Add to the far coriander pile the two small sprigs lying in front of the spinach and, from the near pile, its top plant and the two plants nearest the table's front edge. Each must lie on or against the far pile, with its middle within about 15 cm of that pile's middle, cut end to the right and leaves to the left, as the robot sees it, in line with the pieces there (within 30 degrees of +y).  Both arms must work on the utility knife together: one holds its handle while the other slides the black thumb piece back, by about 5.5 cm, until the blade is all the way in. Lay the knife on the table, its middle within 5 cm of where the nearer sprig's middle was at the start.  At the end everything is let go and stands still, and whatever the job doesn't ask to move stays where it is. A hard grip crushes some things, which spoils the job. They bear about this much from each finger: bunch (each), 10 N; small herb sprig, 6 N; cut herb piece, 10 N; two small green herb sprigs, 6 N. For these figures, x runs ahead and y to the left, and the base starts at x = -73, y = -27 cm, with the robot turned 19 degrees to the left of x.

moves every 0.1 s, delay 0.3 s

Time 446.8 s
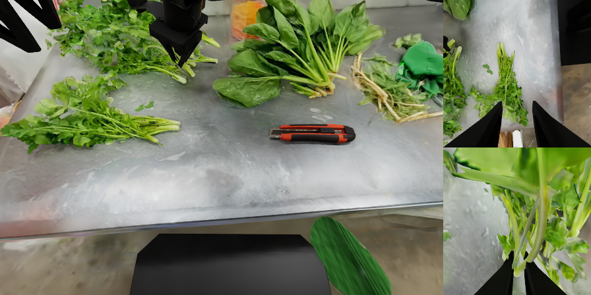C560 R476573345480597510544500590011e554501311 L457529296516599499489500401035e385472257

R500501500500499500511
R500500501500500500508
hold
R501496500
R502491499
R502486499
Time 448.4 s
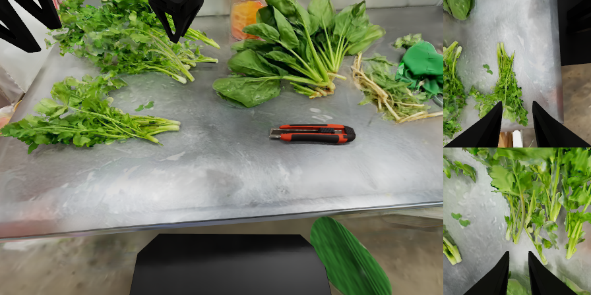C560 R477558345479597511544499590022e558494309 L457529296516599499489500401035e385472257

R508456501505498513500
R505473498503498507500e518500496
R503486497501499503500e509502498
R501495496
R502499496
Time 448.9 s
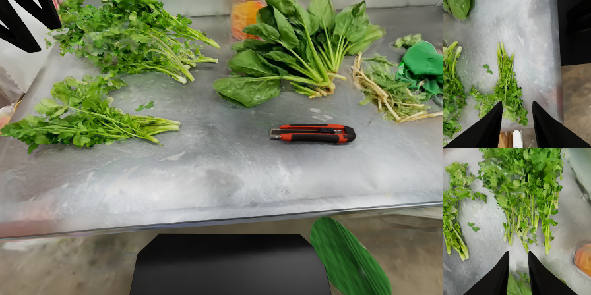C560 R481536348457588521543500591022e573489305 L457529296516599499489500401035e385472257

R502500497
R502499497
R502499498
R502499499
hold
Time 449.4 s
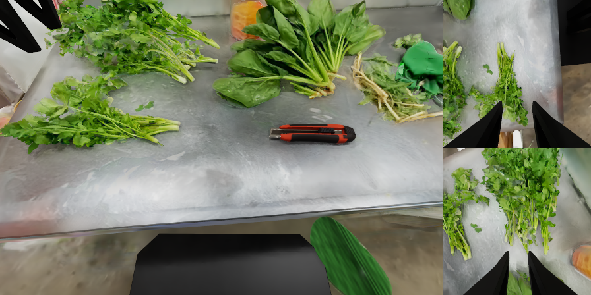C560 R481534348455587521542499591022e574489305 L457529296516599499489500401035e385472257

hold
hold
hold
L491503507502500499471
L483506515503499498471
L475509523504496495484
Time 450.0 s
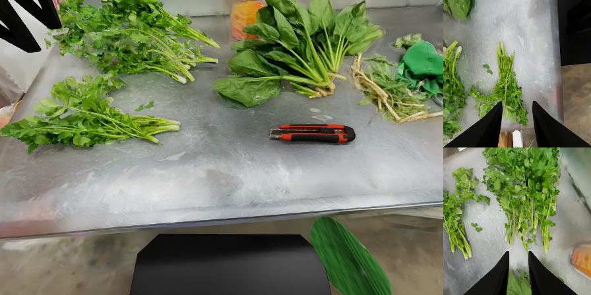C560 R481534347455587521542499591022e575489305 L457529296516599499489500401035e384472257

L472508528505495495500
L474506525504496495506
L475505526505496495500
L473507528506496495500
L471507528505495495500
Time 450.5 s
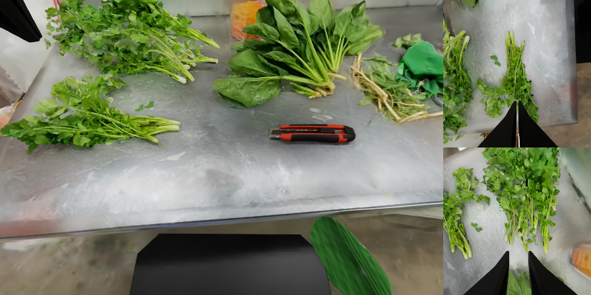C560 R481534347455587521542499591022e575489305 L449532302519598504489506401002e380478255

L471507528505495495500
L470506529506495495500
L470506527505495495500
L469507527505495495500
L470507528505495495500e493521501
